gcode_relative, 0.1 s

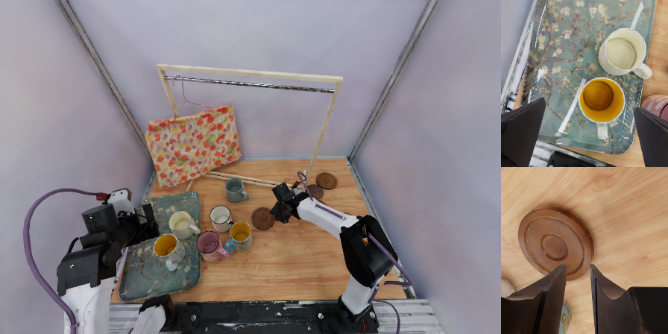R 357 -98 68, 45 7 -89, -53 -78 -32, 25. L 213 364 281, 72 21 -66, 27 -96 0, 90. Camera -55 1 873, 66 1 -75, -1 -100 -3

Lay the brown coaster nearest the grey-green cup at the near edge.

T1 G91 G1 X-0.9 Y1.8 Z-2.0 A0.0 B0.0 C0.3 S25.2
